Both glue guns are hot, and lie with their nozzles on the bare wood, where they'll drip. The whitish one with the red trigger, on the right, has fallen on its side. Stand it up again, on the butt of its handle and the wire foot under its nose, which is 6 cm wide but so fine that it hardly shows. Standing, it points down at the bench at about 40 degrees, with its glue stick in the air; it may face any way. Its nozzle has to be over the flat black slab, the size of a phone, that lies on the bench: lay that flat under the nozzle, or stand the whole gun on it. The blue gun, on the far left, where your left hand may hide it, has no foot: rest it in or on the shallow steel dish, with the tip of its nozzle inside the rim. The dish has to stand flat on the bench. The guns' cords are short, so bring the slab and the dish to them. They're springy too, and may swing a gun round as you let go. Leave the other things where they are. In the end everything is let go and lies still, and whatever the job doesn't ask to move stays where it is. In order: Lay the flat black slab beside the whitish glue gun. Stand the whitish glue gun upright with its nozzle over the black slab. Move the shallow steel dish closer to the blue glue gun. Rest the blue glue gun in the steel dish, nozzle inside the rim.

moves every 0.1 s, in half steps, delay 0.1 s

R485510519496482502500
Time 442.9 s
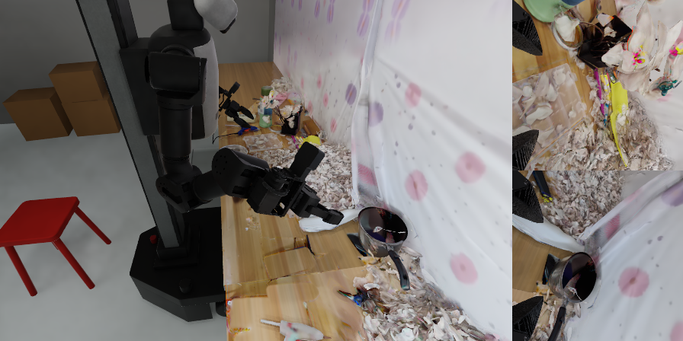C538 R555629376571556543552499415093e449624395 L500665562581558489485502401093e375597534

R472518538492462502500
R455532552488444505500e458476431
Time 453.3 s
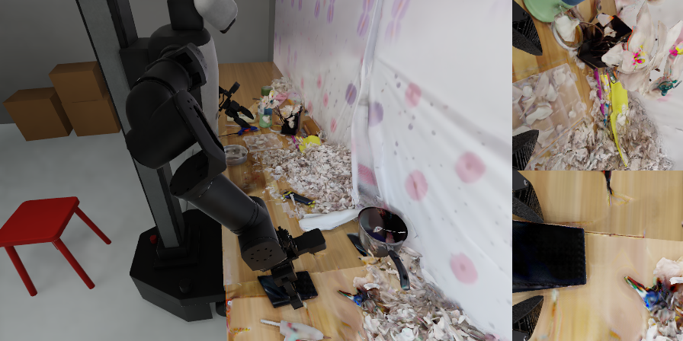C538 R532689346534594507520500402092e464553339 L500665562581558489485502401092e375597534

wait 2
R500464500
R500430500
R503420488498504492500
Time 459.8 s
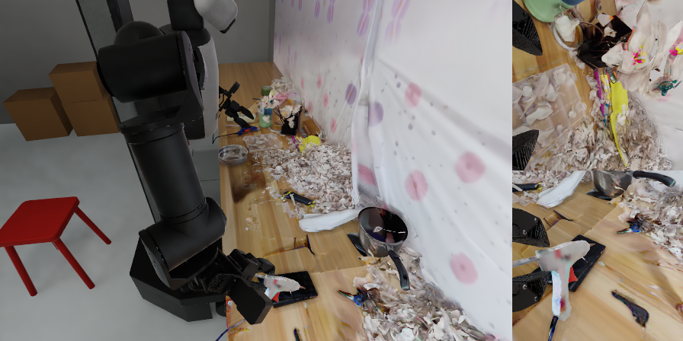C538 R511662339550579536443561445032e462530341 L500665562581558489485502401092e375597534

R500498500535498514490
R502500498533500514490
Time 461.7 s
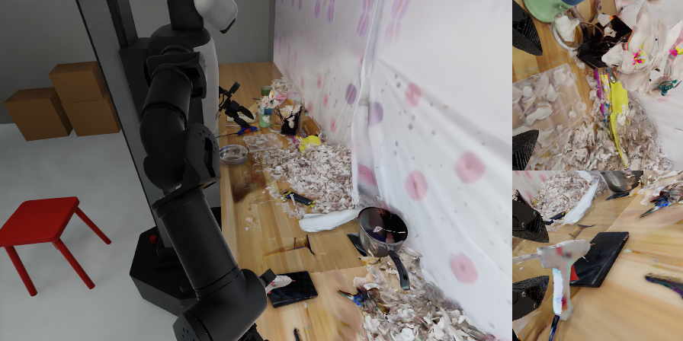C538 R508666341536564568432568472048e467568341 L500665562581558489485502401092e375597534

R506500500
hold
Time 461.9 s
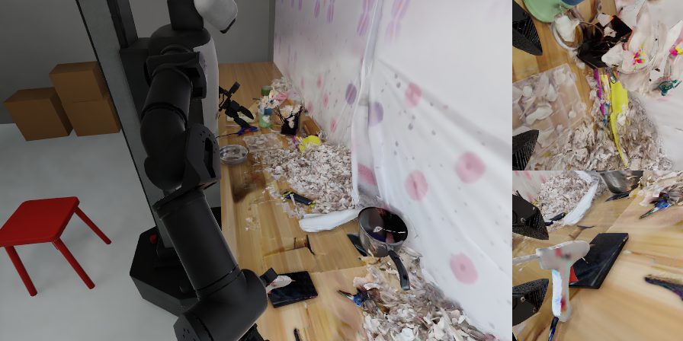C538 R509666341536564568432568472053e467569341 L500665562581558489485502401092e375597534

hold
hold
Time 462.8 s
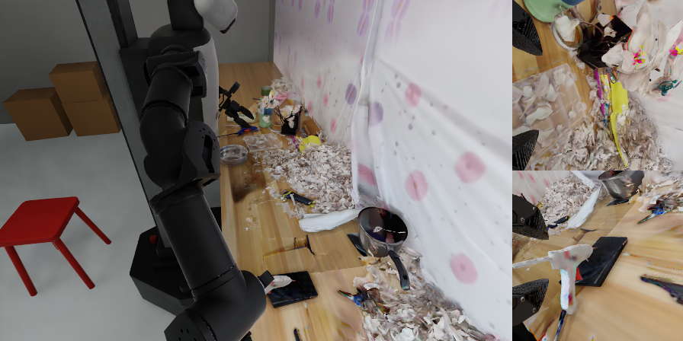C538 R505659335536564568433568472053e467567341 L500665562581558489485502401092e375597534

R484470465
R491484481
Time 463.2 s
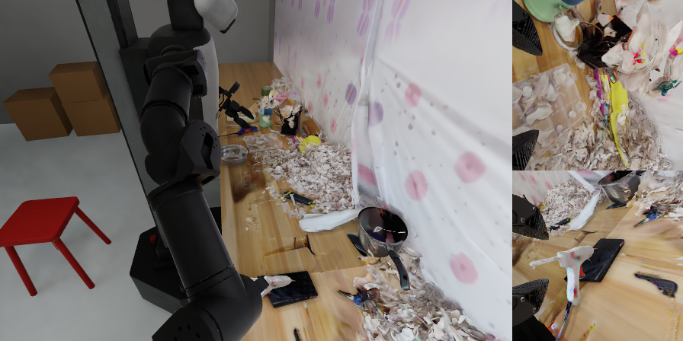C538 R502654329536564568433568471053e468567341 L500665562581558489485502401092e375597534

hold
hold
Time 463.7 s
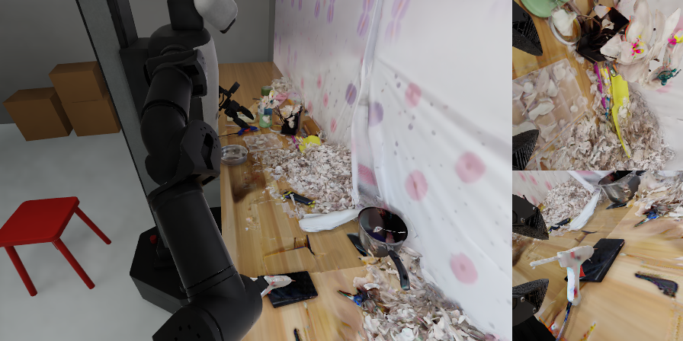C538 R502654329536564568433568472053e468567341 L499665559579559482476504403091e374594538

L442508459521566513491e492428612
L437508452523570515487
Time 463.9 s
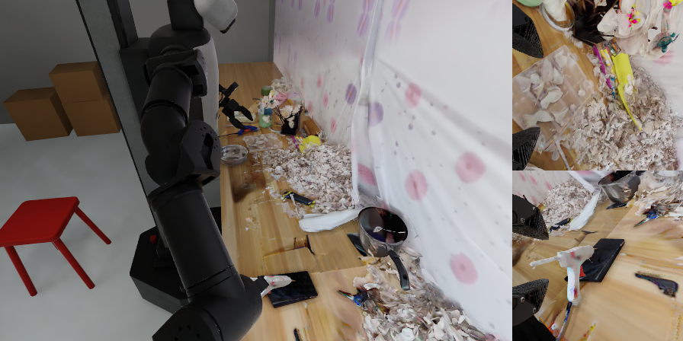C538 R502654329536564568433568472053e468567341 L494665555572563471456509411085e373588547

L439508454521568513491
L441504455521570513488
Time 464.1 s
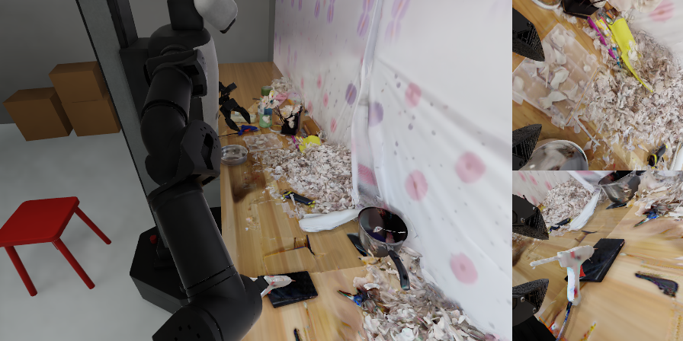C538 R502654329536564568433568472053e468567341 L488666550559569459434513426079e373582557

L442506457521570513491
L444502455521570513487
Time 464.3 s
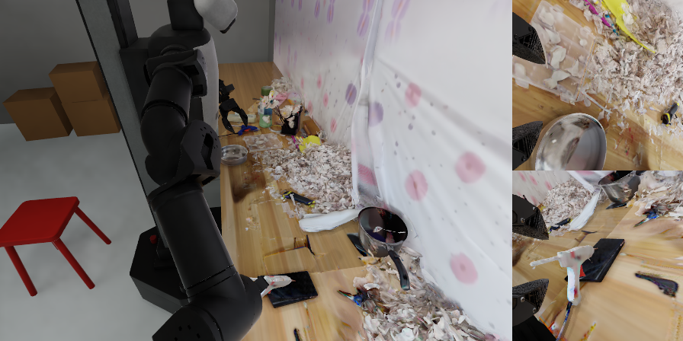C538 R502654329536564568433568472053e468567341 L481666545545575452417514445072e376578565

L443502453519570513491
L443500453519570511487
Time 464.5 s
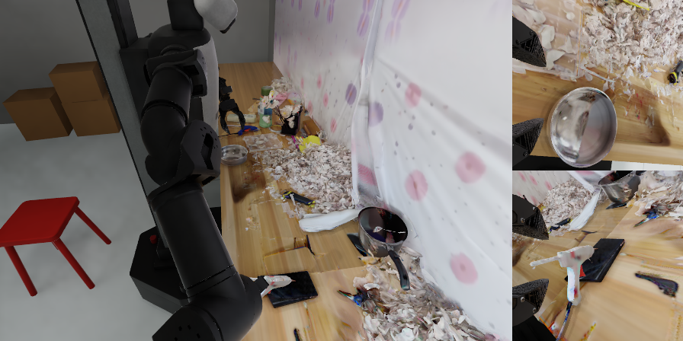C538 R502654329536564568433568472053e468567341 L475667541528581449406513468066e380574572

L443502453519570511491
L443502449517568513488
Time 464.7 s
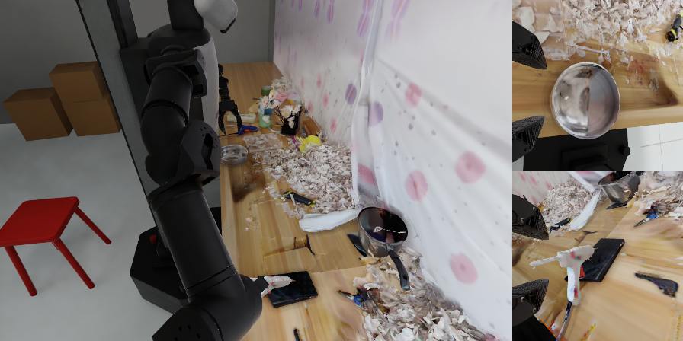C538 R502654329536564568433568472053e468567341 L470667537512586450401510494059e385571580

L445502451517564513492
L460500462514550509492
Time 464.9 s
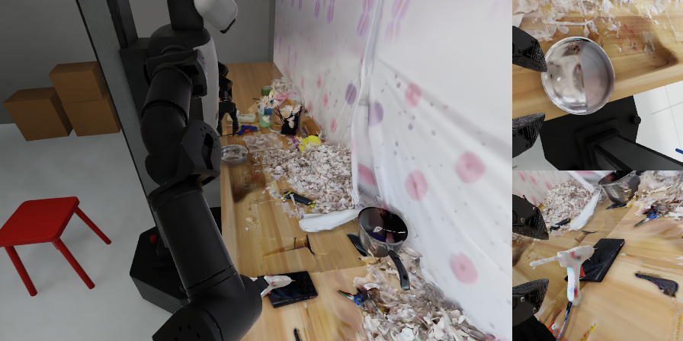C538 R502654329536564568433568472053e468567341 L464668532497589455402505517053e393570586

L472500470508536506495
L485500485504518502500
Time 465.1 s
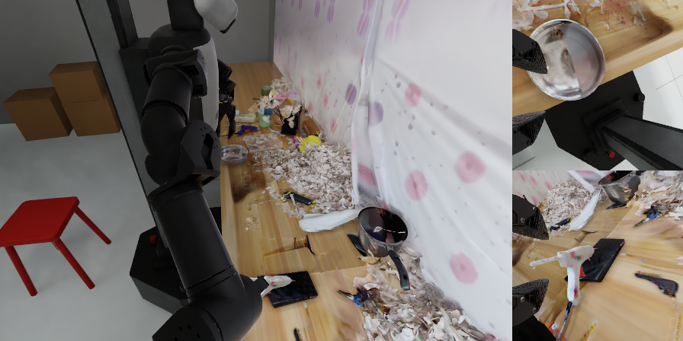C538 R502654329536564568433568472053e468567341 L460668529487591460406501533049e400569591

L494500494502506500500
hold
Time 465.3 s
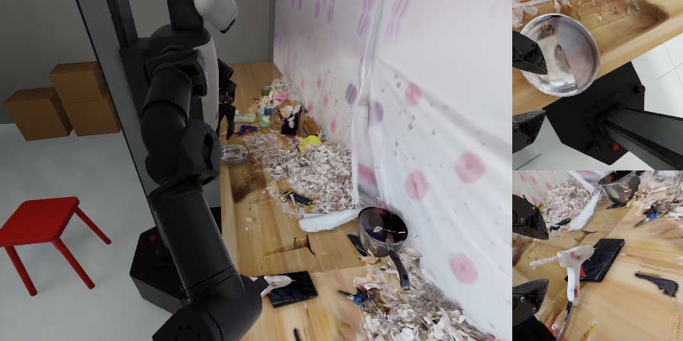C538 R502654329536564568433568472053e468567341 L459668528485591462407500538047e403569592

hold
hold
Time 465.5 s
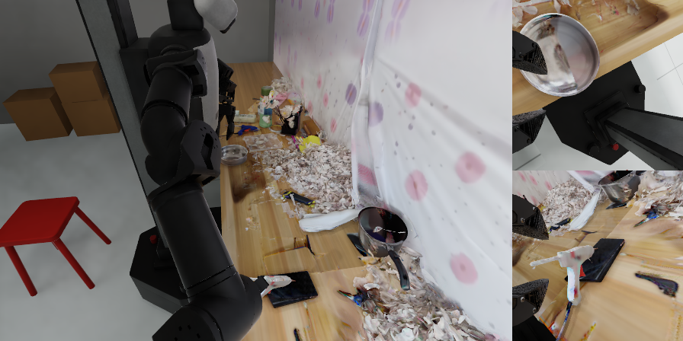C538 R502654329536564568433568472053e468567341 L459668528485591462407500538047e403569592

hold
L493530488500500502493
L486560473500500502493
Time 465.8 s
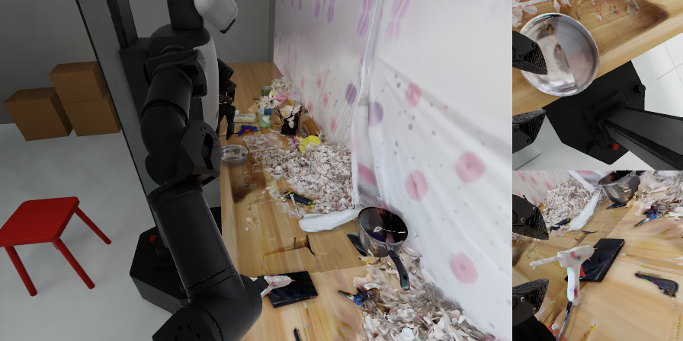C538 R502654329536564568433568472053e468567341 L459669527485591462407500538046e404569593

L480566473500502502490
L479556475500502502493
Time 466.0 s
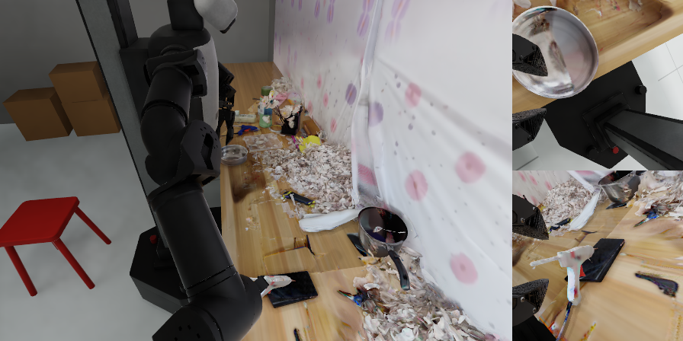C538 R502654329536564568433568472053e468567341 L458675524485591462407501537041e409570595

L487546481500502502491
L491538483500502502494
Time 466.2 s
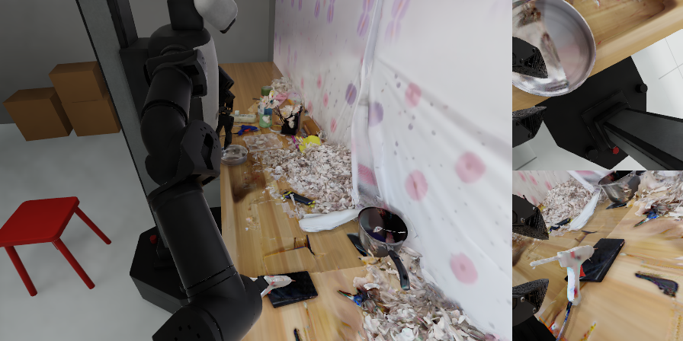C538 R502654329536564568433568472053e468567341 L456680522485591463408500538036e413572596

L497522490500500502465
L498506492498498500467
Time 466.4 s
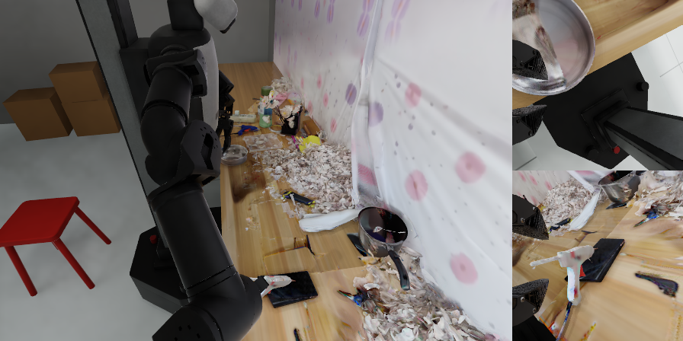C538 R502654329536564568433568472053e468567341 L456684521484591463408499539028e413576594

L500500498498500500477
L500500500500500500495
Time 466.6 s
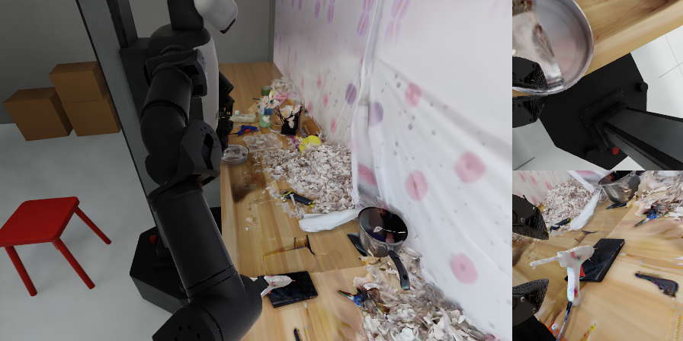C538 R502654329536564568433568472053e468567341 L455684521484591462408499538005e413577594

L502500500500500500495
L502500500500500500495
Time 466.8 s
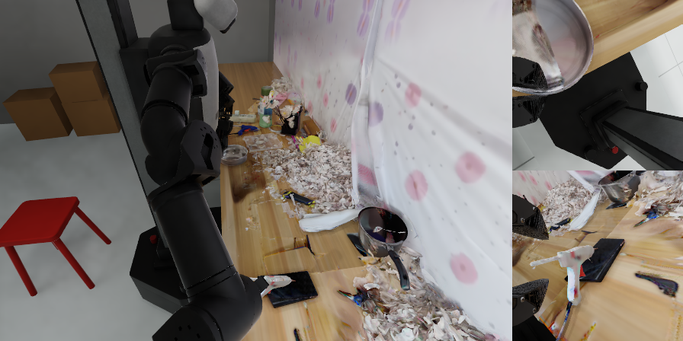C538 R502654329536564568433568472053e468567341 L455684521484591462408499538005e413577594

hold
hold
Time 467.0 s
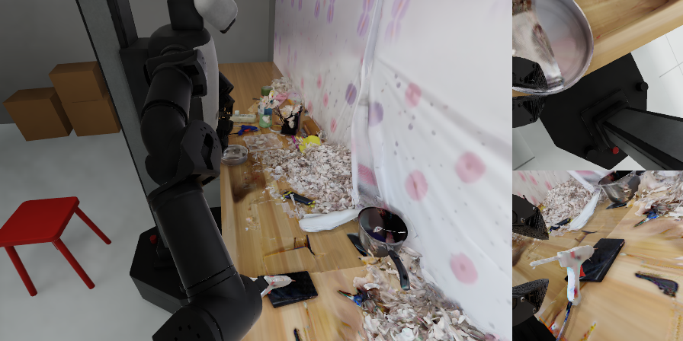C538 R502654329536564568433568472053e468567341 L456684521484591463408499538005e413576594

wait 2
L500474500
L500450502
L499456518500492498495
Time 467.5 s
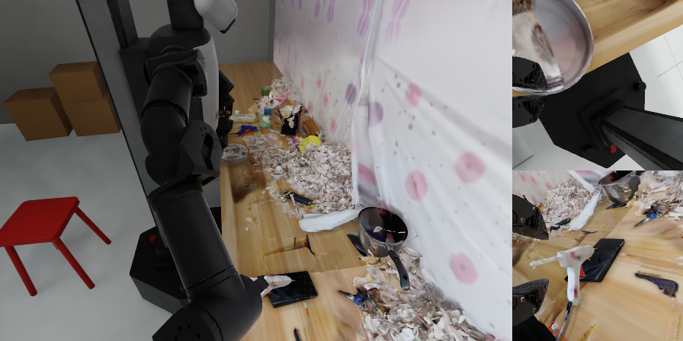C538 R502654329536564568433568472053e468567341 L455681520483591462407499538005e413574595

L492474534502484498495
L478494565502468500495
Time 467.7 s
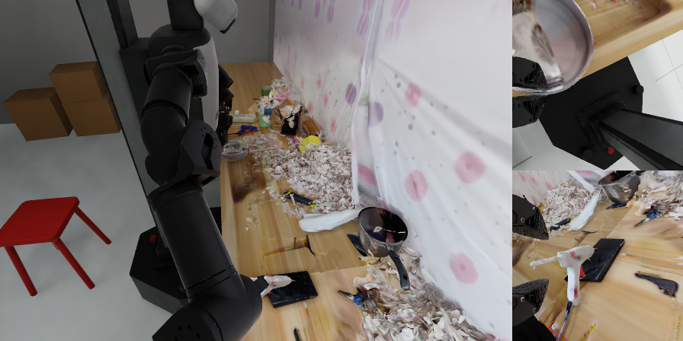C538 R502654329536564568433568472053e468567341 L455677522485591461406500534005e412568596

L473500583500454500495
L475510587504456502495
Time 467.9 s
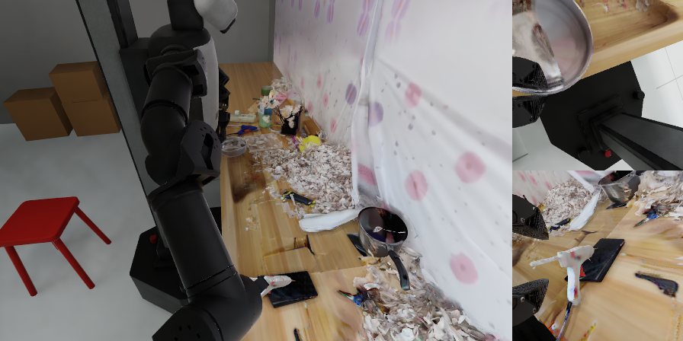C538 R502654329536564568433568472053e468567341 L453676528490591459403500523005e401565592

L482510569504468500495
L492506538502484498495
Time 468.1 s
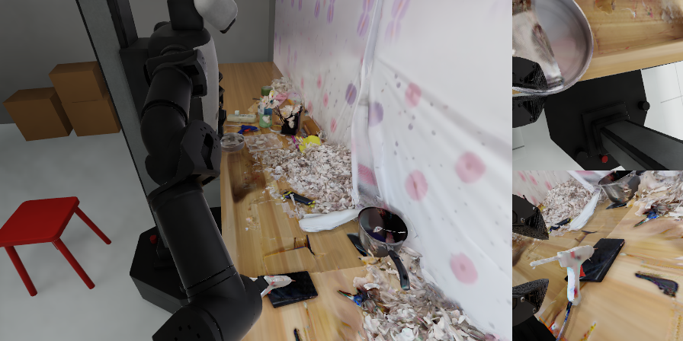C538 R502654329536564568433568472053e468567341 L451677536496591459400499509005e391563586

L495502516502494500495
hold
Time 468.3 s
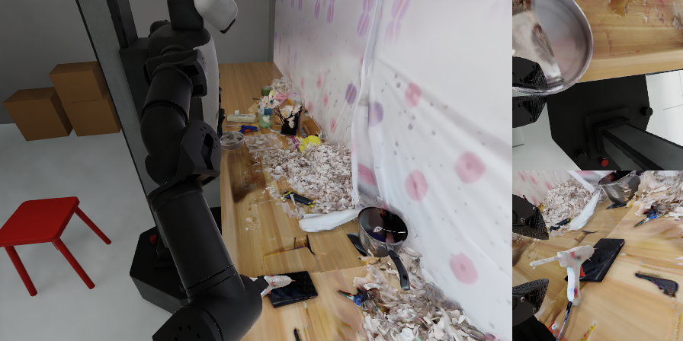C538 R502654329536564568433568472053e468567341 L450678539498591459400499504005e388562585

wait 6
L502514502
L502528502
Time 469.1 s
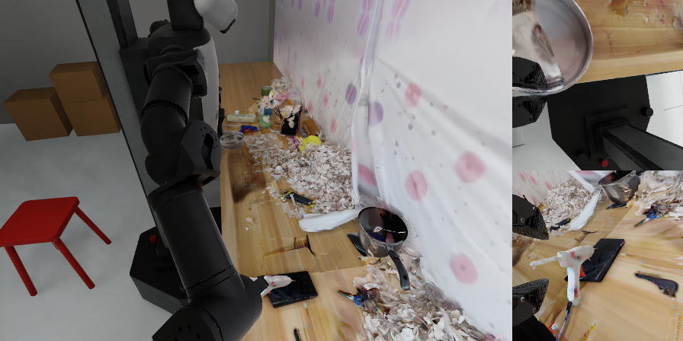C538 R502654329536564568433568472053e468567341 L450678539498591459400499504005e388562585

L500534502
L500530500
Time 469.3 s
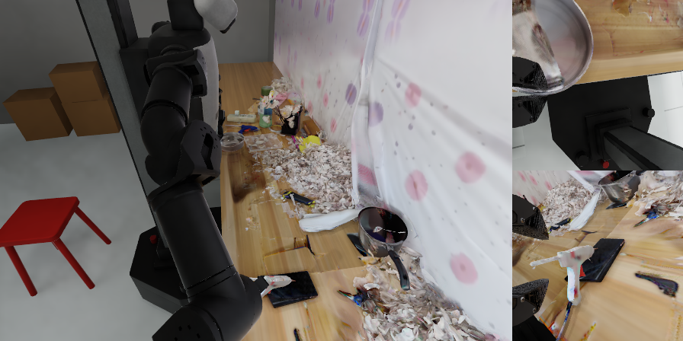C538 R502654329536564568433568472053e468567341 L450681539498591459400500504005e390563586

L500518502500500500529
L500508500500500500529
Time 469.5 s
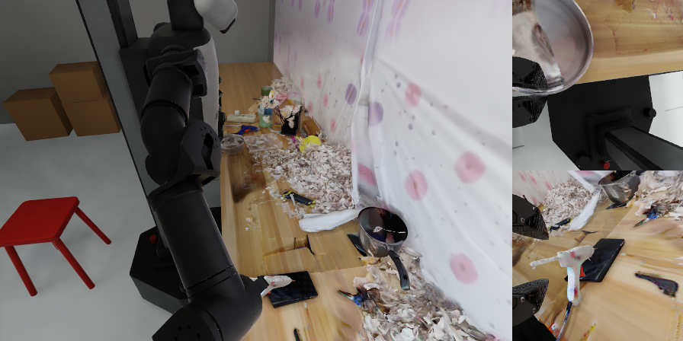C538 R502654329536564568433568472053e468567341 L450683539498591459400499504007e391564587

L498504500500500500524
L498502500500500500509
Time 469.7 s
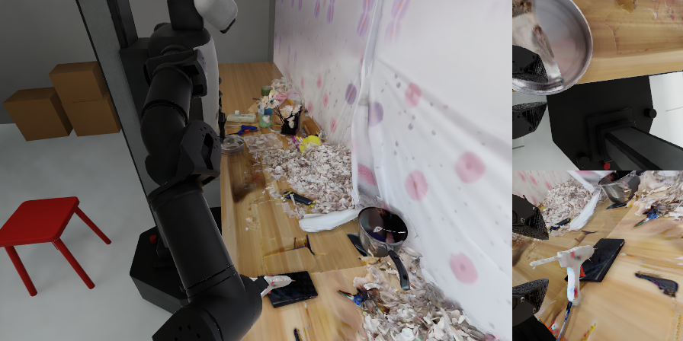C538 R502654329536564568433568472053e468567341 L450684539498591459400500504028e391565587

hold
hold
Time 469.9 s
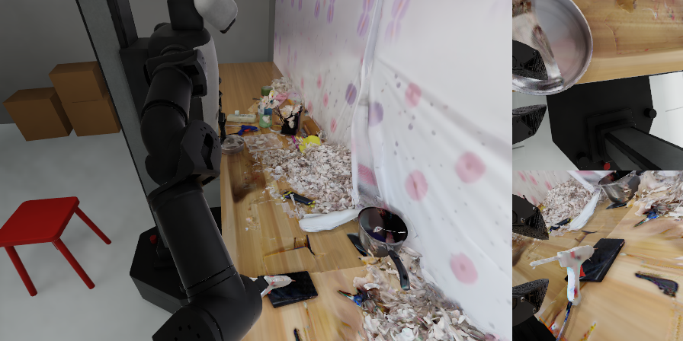C538 R502654329536564568433568472053e468567341 L450684539498591459400500504032e392565587

hold
L501466516
L502430532
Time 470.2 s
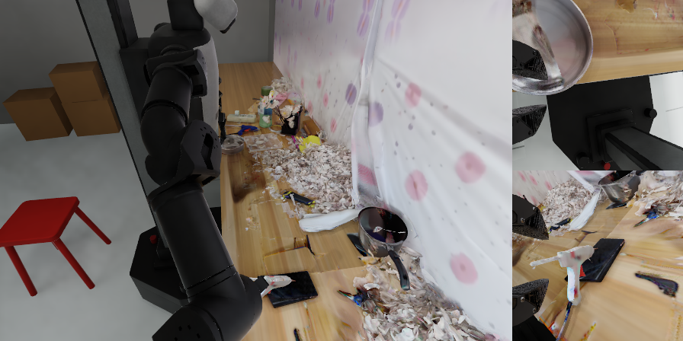C538 R502654329536564568433568472053e468567341 L450683540498591459400499504032e391564586

L533432562498478496500
L555452583494454494500
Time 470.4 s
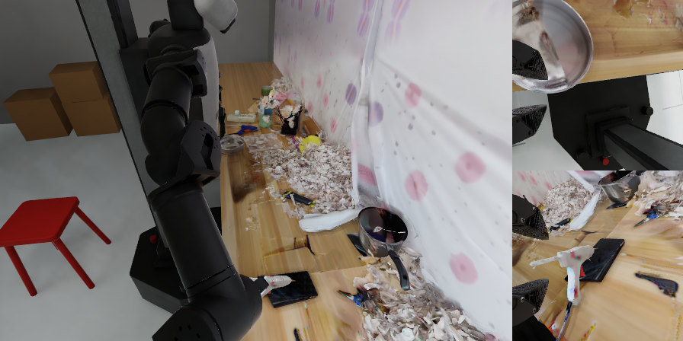C538 R502654329536564568433568472053e468567341 L451676543499591458400499501032e387561584

L571478598492438492509
L578492601493432490509
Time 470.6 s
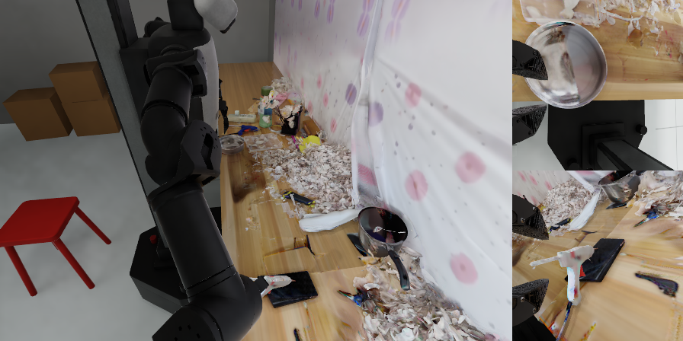C538 R502654329536564568433568472053e468567341 L457671551508589455401501483033e383561580

L580498601492428492512
L581498597490428491508
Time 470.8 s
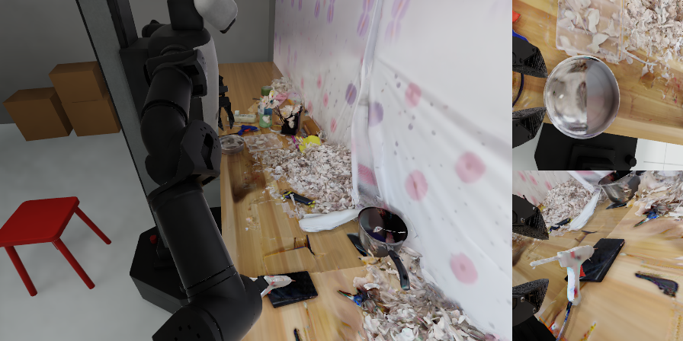C538 R502654329536564568433568472053e468567341 L464671561522587456409502459040e380564577

L583496595490430491509
L581496597490430491506
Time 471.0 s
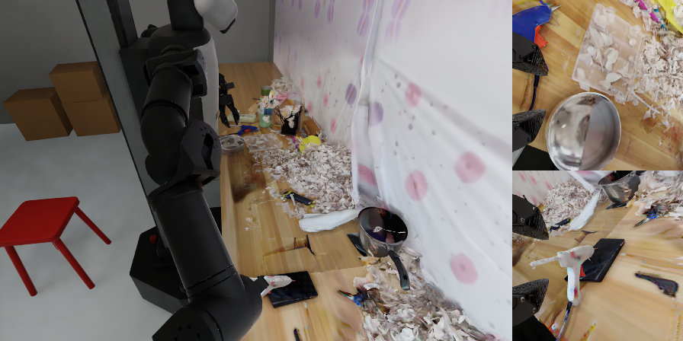C538 R502654329536564568433568472053e468567341 L472671570535585461423502436045e379569574

L579494593493432490509
L577494589493434490507
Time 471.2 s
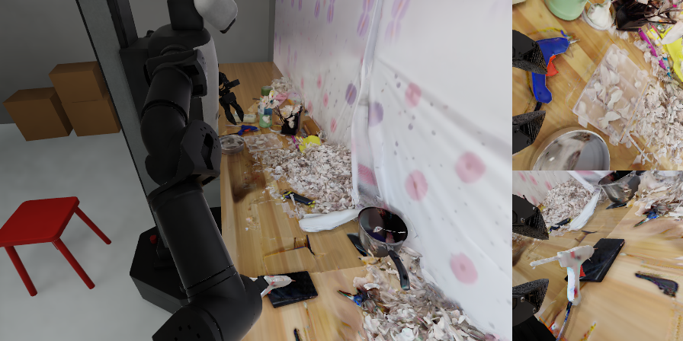C538 R502654329536564568433568472053e468567341 L480671580546583468441502419049e380575572

L562492566492450492507
L547492549494466494500
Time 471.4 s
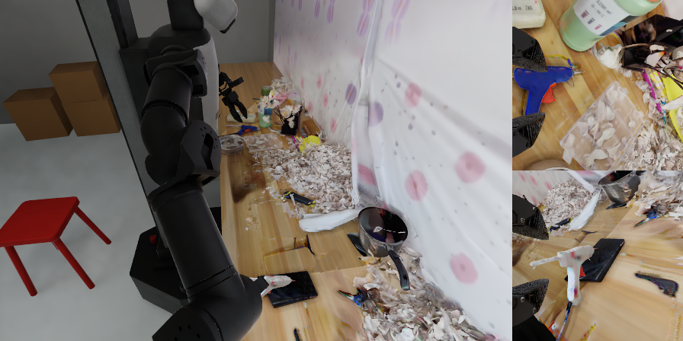C538 R502654329536564568433568472053e468567341 L487671588555580477460501408054e381581570

L525496525498482496500
L509496511
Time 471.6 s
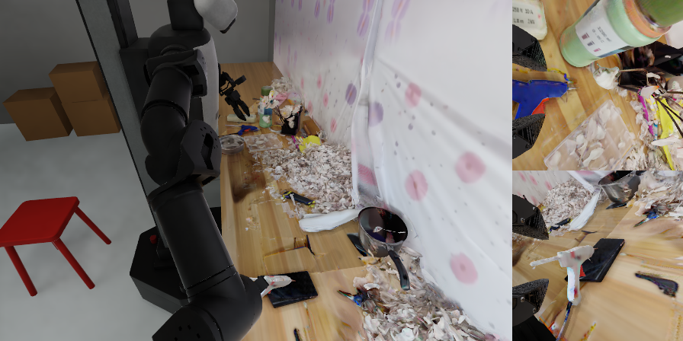C538 R502654329536564568433568472053e468567341 L491670592558579482470500405056e382584569

hold
hold
